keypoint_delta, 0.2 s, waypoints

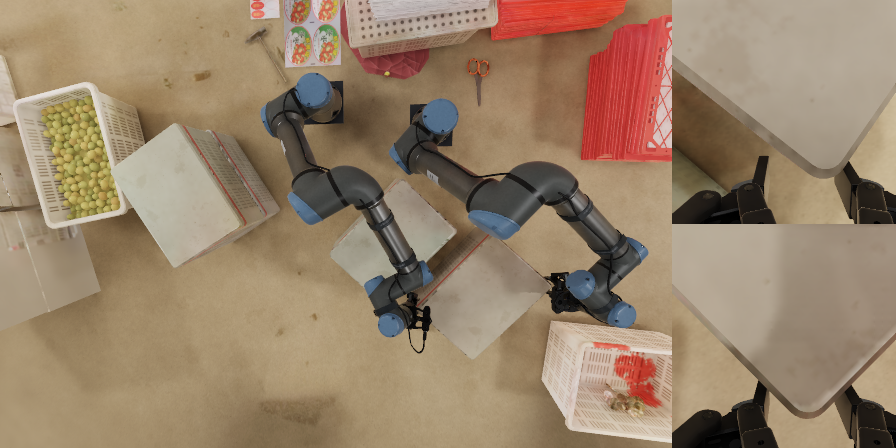R 632 1364 -390, -23 97 -1, -7 -1 100, 47. L 162 1379 -495, 37 92 -11, -5 -9 -99, 47. Camera 1617, -11 99 -13, 99 11 0

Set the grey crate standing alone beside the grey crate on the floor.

R494501496495500534500500466 L502493501506502535502495466
